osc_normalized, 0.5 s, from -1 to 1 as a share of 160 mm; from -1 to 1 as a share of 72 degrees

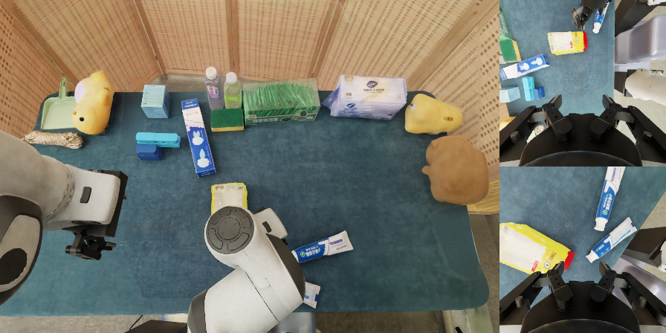R 304 -20 114, -4 -9 -100, -81 -58 8, 74. L 334 239 296, -1 -6 -100, -100 -3 1, 85. Camera 263 -20 831, 35 2 -93, 8 -100 1

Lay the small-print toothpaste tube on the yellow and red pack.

[-0.095, -0.141, 0.018, -0.008, -0.007, -0.276, -0.68, 0.264, -0.256, -0.143, -0.238, -0.024, 0.042, -0.60]
